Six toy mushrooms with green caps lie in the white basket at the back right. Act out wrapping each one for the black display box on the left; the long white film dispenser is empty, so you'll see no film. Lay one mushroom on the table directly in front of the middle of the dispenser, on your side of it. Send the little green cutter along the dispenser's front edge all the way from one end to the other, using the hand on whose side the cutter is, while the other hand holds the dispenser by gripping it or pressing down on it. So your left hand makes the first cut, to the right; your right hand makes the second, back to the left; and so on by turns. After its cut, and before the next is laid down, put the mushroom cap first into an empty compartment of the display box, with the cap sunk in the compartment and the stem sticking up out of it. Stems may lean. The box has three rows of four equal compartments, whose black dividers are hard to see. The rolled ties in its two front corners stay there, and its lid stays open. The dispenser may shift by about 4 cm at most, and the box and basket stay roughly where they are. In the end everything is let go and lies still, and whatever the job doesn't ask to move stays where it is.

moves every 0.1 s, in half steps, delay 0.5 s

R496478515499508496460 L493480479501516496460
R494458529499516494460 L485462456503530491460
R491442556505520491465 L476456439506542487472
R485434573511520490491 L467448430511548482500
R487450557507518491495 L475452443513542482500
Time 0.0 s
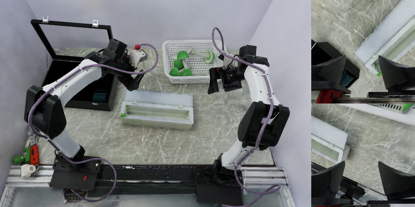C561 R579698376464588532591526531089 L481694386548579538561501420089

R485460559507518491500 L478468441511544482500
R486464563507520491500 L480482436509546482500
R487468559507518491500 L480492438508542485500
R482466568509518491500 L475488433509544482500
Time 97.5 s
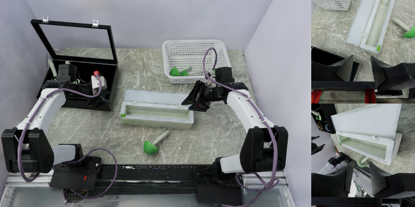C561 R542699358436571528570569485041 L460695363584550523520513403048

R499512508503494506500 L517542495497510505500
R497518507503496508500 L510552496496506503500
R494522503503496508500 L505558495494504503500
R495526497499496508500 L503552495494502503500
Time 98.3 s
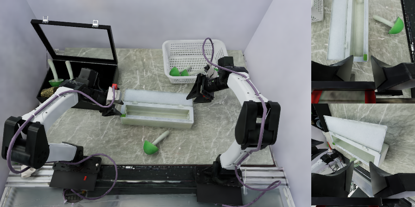C561 R548704367436574519575566494041 L472703354584555500493512401048

R493506495499498506500 L503526495492502503500
R493508495499498506500 L503526495492502503500
R495510495497498507500 L503528493492502501500
R495512493497498507500 L503530493492502503500
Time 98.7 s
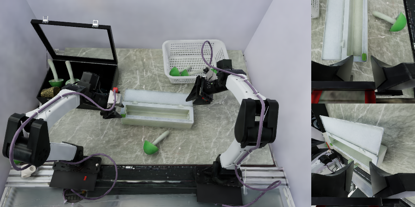C561 R548708367436574518575566494041 L472708354583555500493512401048

R495508495497498507500 L503526493494502501500
R495504493497498507500 L505518495
R495500495497498507500 L503514493
R495498495497498507500 L503510493494502501500
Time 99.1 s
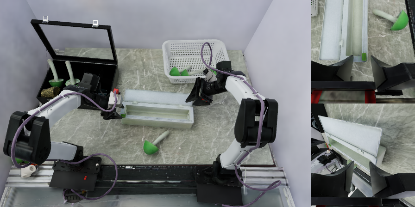C561 R548710367436574519575566494041 L472710354583555500493511401048

R495498493497498507500 L503510493494502501500
R495498495497498507500 L505510493494502501500
R495498495497498507500 L503508493494502501500
R495498495499498506500 L503506493
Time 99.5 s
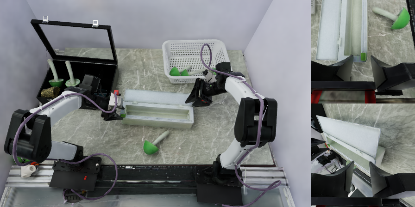C561 R548711367436574518575566494041 L472713354583555500493511401048

R497498494 L501504496
R499498496 L501500496
hold
hold
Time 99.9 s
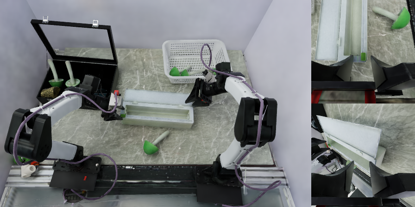C561 R548711367435574518574567494041 L472713354583556499492510401048

hold
hold
R500510500 L499500496498500500460
R500518500500500498500 L499502494498500500460
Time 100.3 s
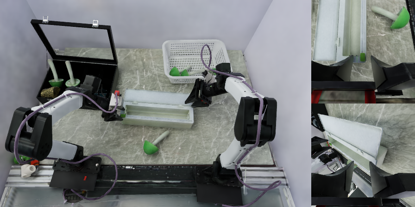C561 R547711366433572517572569494041 L472714353583556498492509401048

R502524500 L499502494498500500470
R500520502 L499502494500500500494
R505522503499500496500 L499502494500500500495
R507522503499500494500 L499502494500500500495
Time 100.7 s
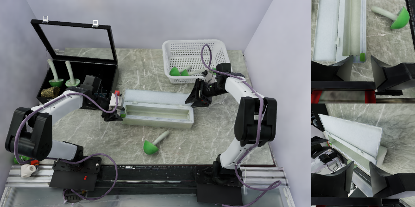C561 R547711366433572517572569494041 L472714353583556498492509401042

R509524503499500492500 L499502494
R512526500498500490500 L499502494
R512528500498500488500 L499502494
R512528500498500488500 L499502494
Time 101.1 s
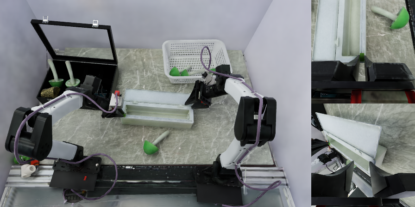C561 R547713365433572516572569494041 L472714353583556498492508401012

R512528500498500488500 L499502496
R512526500498500488500 L499502496
R512528500498500488500
R512526500498500488500
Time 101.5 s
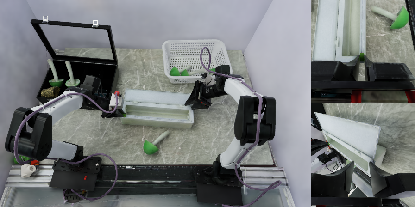C561 R547714365433572516572569493041 L472714353583556498492509401012

R510524500498500490500
R510524500498500490500
R510524500498500490500
R510524500498500490500
R510524500498500490500
R510524500498500490500
R510524500498500490500
R510524500498500490500
R510524500498500490500
R510524500498500490500 L519496515500494500490
R510524500498500490500 L537490529502488500490
R510524500498500490500 L566488530501486496490
R510524500498500490500 L582486530501486494490
R510524500498500490500 L580484532503486493490
R512524500498500490500 L586484531503486491490
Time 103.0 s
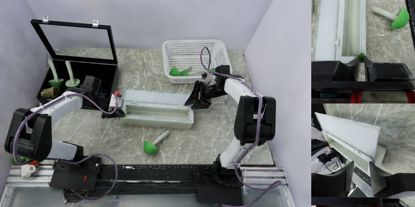C561 R547714365433572516572569493041 L472714353583555498492509401012

R510524500498500490500 L590484528502488489490
R510524498498500490500 L591484526502490489490
R510524498498500490500 L595484523502492489490
R510524500498500490500 L596486521501492492490
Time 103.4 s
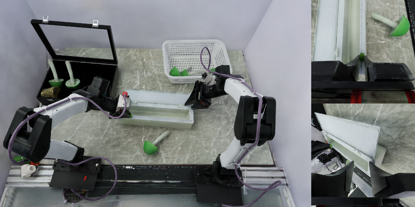C561 R547714365433572516572569493041 L481714352583556498492509401012

R512524500498500490500 L592486520501494492490
R512524500498500490500 L596488517501494492490
R510524500498500490500 L598488515501496492490
R510524498498500490500 L595490513501496494490
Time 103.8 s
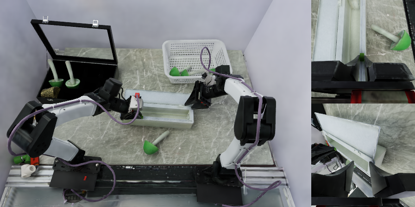C561 R547714365433572516572569493041 L494714351584554498492509401012

R510524500498500490500 L597490511501498494490
R510524500498500490500 L597492509501498494490
R510524500498500490500 L593492510501500494490
R510524500498500490500 L596494507501500494490
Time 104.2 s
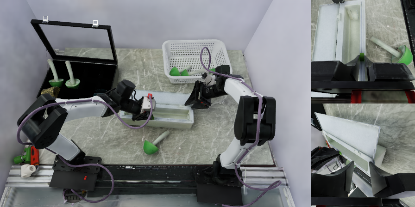C561 R547714365433572516572569493041 L507714351585553497491509401012

R510524500498500490500 L598494505499500494490
R510524500498500490500 L594494505499500494490
R510524500498500490500 L590496504
R510524500498500490500 L580496504501500494490
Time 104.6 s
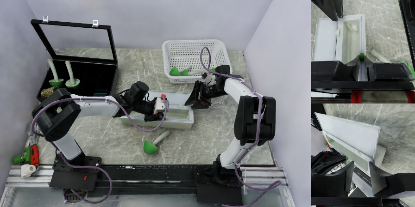C561 R547714365433572516572569493041 L520714350585552496491508401012

R510524500498500490500 L571496503
R510524500498500490500 L557496505
R510524500498500490500 L549496504501502496490
R510524500498500490500 L545496503
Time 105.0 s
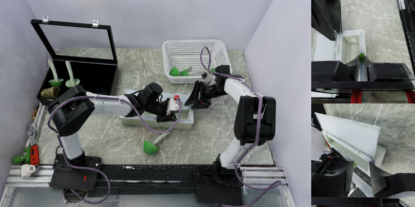C561 R547714365433572516572569493041 L533714349586551495489508401012

R512524500498500490500 L543496503501504496490
R512524500498500490500 L539496502501504496490
R510524500498500490500 L537496502501504496490
R510524500498500490500 L537494502501504496490
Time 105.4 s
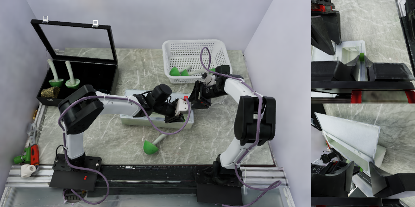C561 R547714365433572516572569493041 L541714348586550495489508401012

R510524498498500490500 L537494502503504495490
R510524500498500490500 L533494501503504495490
R510524498498500490500 L527494502503504495490
R510524500498500490500 L525494502503504495490
